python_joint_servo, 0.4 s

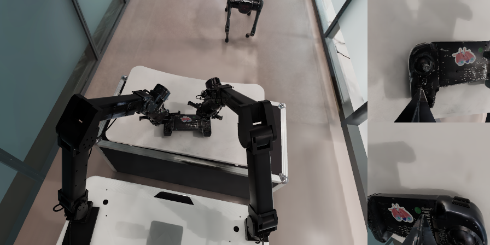R joints 17 133 99 -40 -22 29, 443 -76 39, 5 42 -90, -12 -90 -43, 0. L joints -30 118 80 -30 4 -36, 390 60 70, 26 -24 -94, 6 -96 27, 0. Camera -91 -45 904, 50 3 -86, 10 -100 3
right.servo_j([0.299, 2.323, 1.719, -0.696, -0.384, 0.508])
right.gripper.move(0.000)
left.servo_j([-0.528, 2.053, 1.389, -0.525, 0.063, -0.624])
left.gripper.move(0.000)

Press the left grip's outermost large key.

right.servo_j([0.307, 2.342, 1.719, -0.707, -0.375, 0.510])
left.servo_j([-0.530, 2.049, 1.353, -0.472, 0.057, -0.628])
